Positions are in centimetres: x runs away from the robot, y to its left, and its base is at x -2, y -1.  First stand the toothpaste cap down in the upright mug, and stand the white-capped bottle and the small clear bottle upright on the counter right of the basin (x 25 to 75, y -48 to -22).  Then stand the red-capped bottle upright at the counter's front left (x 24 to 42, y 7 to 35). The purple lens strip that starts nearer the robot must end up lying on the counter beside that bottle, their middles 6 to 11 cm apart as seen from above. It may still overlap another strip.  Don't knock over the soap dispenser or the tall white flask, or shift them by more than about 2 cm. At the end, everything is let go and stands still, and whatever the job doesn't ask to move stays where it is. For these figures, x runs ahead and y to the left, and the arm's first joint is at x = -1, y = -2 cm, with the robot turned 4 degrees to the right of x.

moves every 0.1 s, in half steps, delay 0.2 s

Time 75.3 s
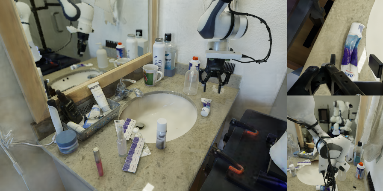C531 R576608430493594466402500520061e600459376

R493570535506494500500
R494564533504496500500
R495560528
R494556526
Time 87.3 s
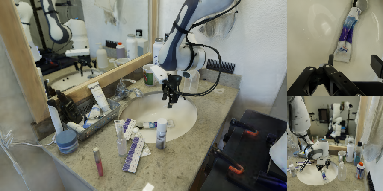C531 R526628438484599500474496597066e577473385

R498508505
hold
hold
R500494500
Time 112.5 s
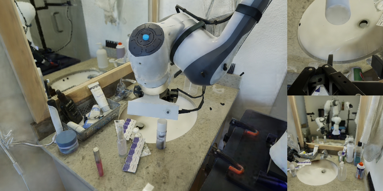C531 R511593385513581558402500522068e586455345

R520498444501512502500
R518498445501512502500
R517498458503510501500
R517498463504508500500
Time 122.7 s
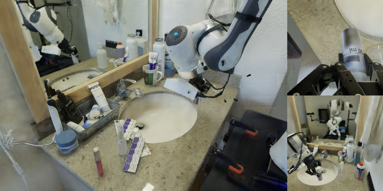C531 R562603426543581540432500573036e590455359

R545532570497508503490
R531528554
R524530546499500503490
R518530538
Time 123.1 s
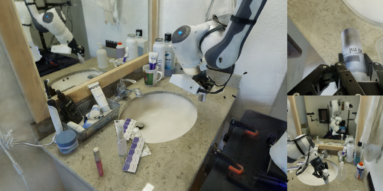C531 R571607436547581536439500579036e587457363

R515530535500494504490
R513528531500494504490
R507528523500494504490
R501526517500494504490
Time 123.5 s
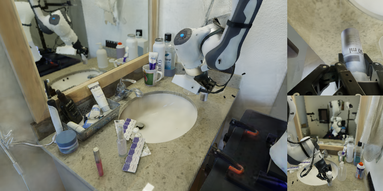C531 R574610440547581535440500580036e583460366

R496526512500494504490
R496526510500494504490
R498526510500494504490
R498526510502496506490
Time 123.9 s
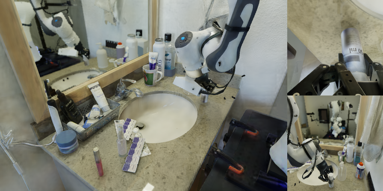C531 R575613441547581535440501580036e580462368

R497522508502496506490
R494516507502496506490
R494510507502496506490
R493506505502498506490
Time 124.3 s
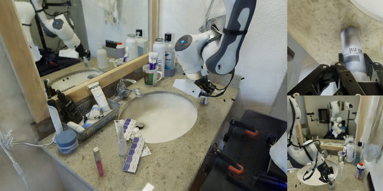C531 R576616442548581535439502579036e578463369

R493504505501498508490
R494504502501498508490
R497504503500498506490
hold
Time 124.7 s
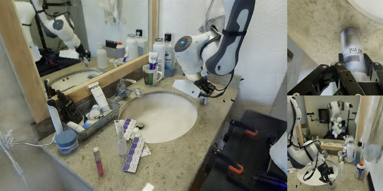C531 R575616443546581536439500579036e577464369

R503502497
R502502495
R501502493
R501502493
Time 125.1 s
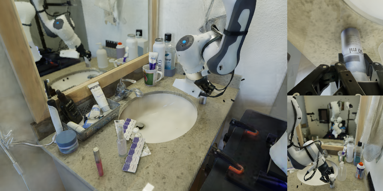C531 R575616444545582536438499579036e577464370

R497502499
R494502507
R494502507500500500533
R494502507500500500533
R494502507500500500533
R496500506499500498525
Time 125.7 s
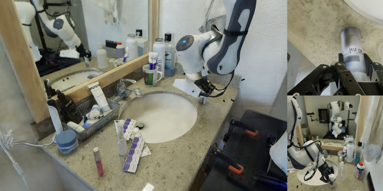C531 R574616443545582536438499579043e577464370

R496500506499500498517
R494498507500500500508
R496498506
R495500504
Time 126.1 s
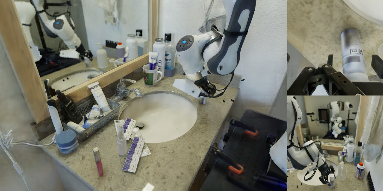C531 R574617444544582536438499578069e577464370

hold
hold
hold
hold
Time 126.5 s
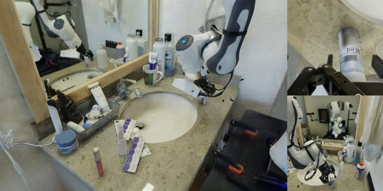C531 R574617445544582537438498579069e577464370

hold
R492480492
R483460485
R465448473
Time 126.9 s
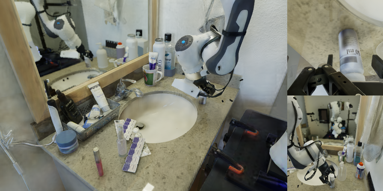C531 R573617444544582536438499579069e577464369

R451436460
R440438449
R434444441
R433454437
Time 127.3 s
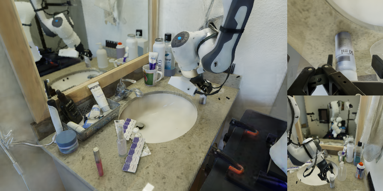C531 R566612441543583536438499579069e579462367

R435462438499500498500
R434466441497500499500
R436466445498500501500
R436466445498500501500
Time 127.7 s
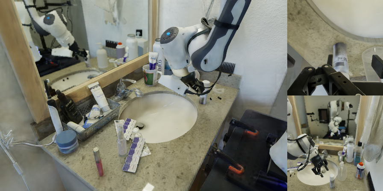C531 R554608432542584535438499578069e580460362

R436466445496500502500
R437468442496500502500
R437468442496500502500
R438468439496500502500
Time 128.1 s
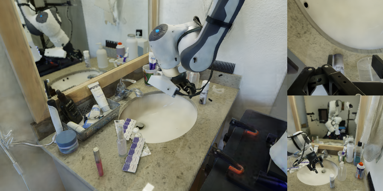C531 R542606424540586533438499578069e580460359

R440468439496500502500
R443468435496500502500
R444468434496500502500
R448468433496502502500
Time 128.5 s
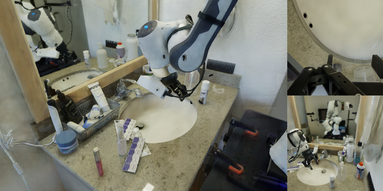C531 R531604415537588530438499578069e579459357

R449466430496502502500
R451466429498502501500
R453466429499500503500
R453466429499502503500
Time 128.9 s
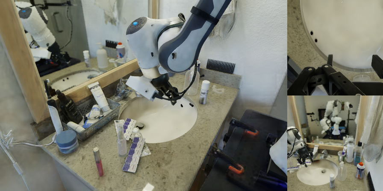C531 R521602406534590528438499578069e578459354

R455464428499504503500
R453464429499504503500
R451464429499504503500
R449466430499506503500
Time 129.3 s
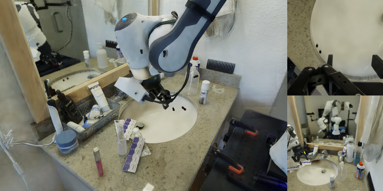C531 R512600395530592525436500577069e577459352

R450466432499506503500
R449468435501506502500
R447472435501506502500
R445476436501508502500
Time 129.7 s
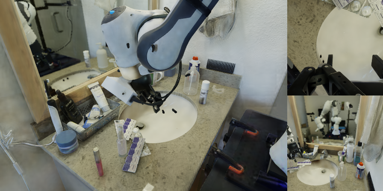C531 R504597386527594523436500577069e576459350

R443478435501508502500
R441482436500508500500
R439482437502508499500
R443484441503508497500
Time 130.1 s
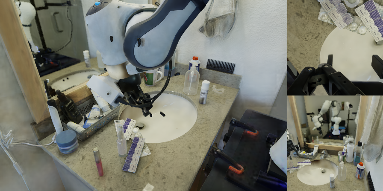C531 R494593376523595520436499577069e575460348

R450486447503508497500
R460488456503508497500
R477492471505508496500
R484492476505508496500
